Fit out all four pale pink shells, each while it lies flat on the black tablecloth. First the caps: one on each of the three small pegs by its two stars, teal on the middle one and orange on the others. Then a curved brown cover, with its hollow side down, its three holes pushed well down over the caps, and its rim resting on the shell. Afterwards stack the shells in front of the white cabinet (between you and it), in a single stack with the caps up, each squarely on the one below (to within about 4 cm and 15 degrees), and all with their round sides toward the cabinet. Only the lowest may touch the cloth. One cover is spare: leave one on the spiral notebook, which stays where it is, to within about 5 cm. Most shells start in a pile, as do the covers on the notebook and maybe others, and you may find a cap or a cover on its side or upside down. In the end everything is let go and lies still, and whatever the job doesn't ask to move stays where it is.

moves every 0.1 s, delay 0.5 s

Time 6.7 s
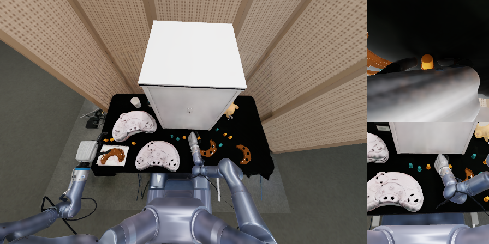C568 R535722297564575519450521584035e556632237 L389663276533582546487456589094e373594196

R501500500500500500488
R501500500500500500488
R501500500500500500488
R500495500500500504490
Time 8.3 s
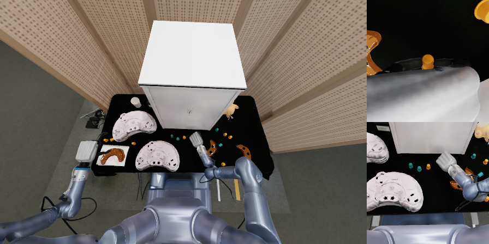C568 R531716293526595517443501582016e573625237 L389663276533582546487456589094e373594196

R489497492493501514490
R486497491491501515490
R487498490490502514490
R488498492491502513490
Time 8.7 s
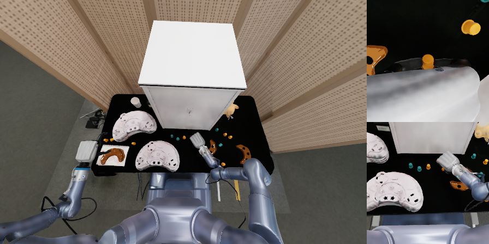C568 R526714289499600508444493583016e580623235 L389663276533582546487456589094e373594196

R486500491490502514490
R486501491489503513490
R485502490488503512490
R484503491487503512490
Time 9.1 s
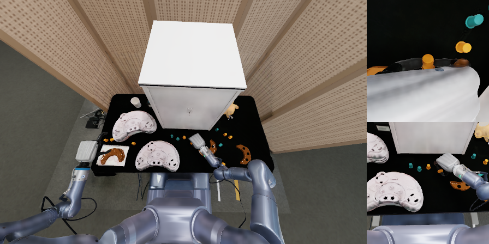C568 R520713285475597495449492585016e583622233 L389663276533582546487456589094e373594196

R484504492488503511490
R485506493489503509490
R487507494490502508490
R490506496493501506490
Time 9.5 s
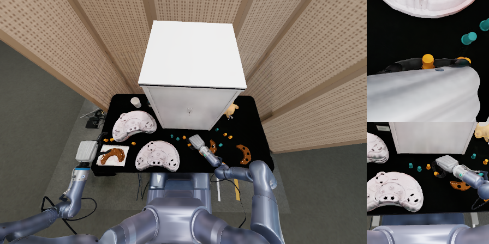C568 R514713281455587481454496589016e583623233 L389663276533582546487456589094e373594196

R494504498497500502490
R496505499
R497506500499500501490
R497507499
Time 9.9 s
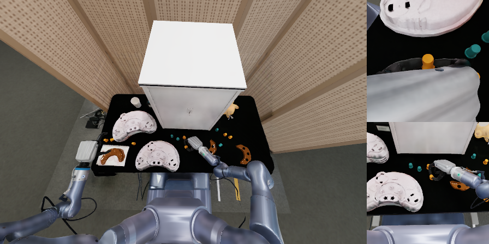C568 R508715278439573469460505592016e582624232 L389663276533582546487456589094e373594196

R498507499
R498507499499500500490
R498505499
R498503499
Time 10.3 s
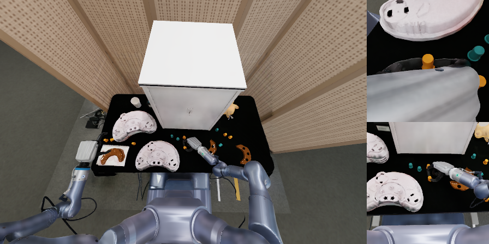C568 R506718277436569466461509592016e580626232 L389663276533582546487456589094e373594196

hold
hold
hold
hold
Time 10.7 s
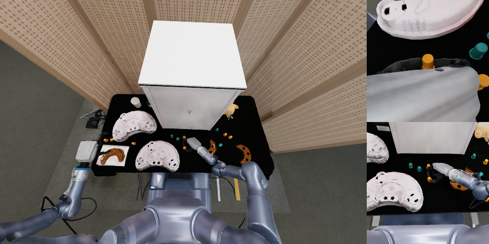C568 R506720277435568466462510592016e578628232 L389663276533582546487456589094e373594196

hold
hold
hold
R500499500500500500527 L511505503499502500460
R500499500500500500527 L522511506497503501460
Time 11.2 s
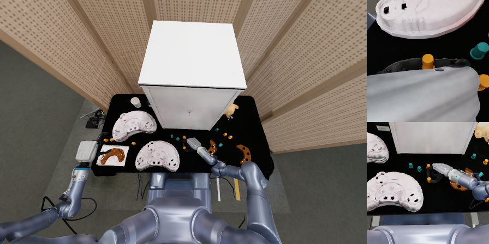C568 R506721277435568466461510592016e578629232 L389663276533582546487456589094e373594196

R500499500500500500516 L531515507496504500469
R501499501501500500505 L532516507496505499484
L532516508496505500494
R501494501 L532515508495505500500
R501488500 L534515507495505499500
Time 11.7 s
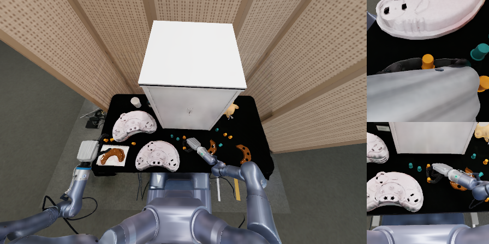C568 R505721276436568465461510592024e578629232 L391665277533583545489456589062e373595197

R501485501 L533515507496505500500
R502487502 L533515507496505499500
R503489503501501500500 L533514508496505499500
R503490503501502499500 L533514508496505500500
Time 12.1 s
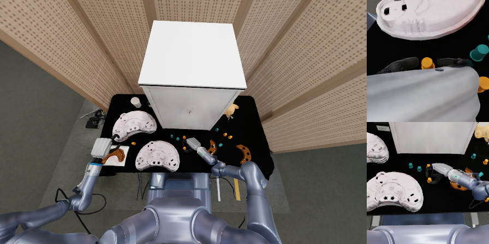C568 R505720276436568466461509592032e578628232 L404671280535586537495462592038e374598202

R505489504502503499500 L534514507495505500500
R509489505503503499500 L535514506495505499500
R510490506503503499500 L534514506496506499500
R510490506503503499500 L533514506496506500500
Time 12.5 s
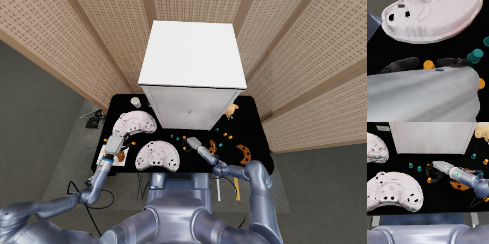C568 R506715277436569466461509592032e581625233 L417677282537588530502467595038e376602208

R511489507503503498500 L533514507496505501500
R512490507503503498500 L534514507495505500500
R510492506503504499500 L533514507495505500500
R509494504502503499500 L533514507496505500500
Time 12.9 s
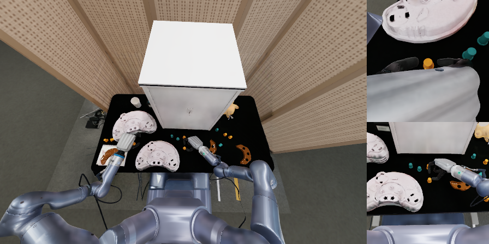C568 R508711278437572470463507593032e584622233 L430683285538590521509474596038e379606214

R508494504502503499500 L534514506496505500500
R509494505502503498500 L533515505496505501500
R507495503501502499500 L534514506496504501500
R507496504502502499500 L534514506496504500500
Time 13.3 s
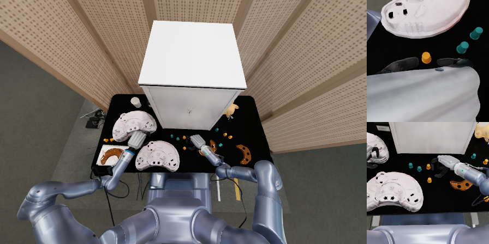C568 R513707281438575476467503594032e587619232 L443689288539591513516480597038e384610221

R506497503 L534514505496505500500
R505497502501502500500 L533515505496505501500
R505497502 L534514505496504501500
R505498502501501499500 L533514505496504501500
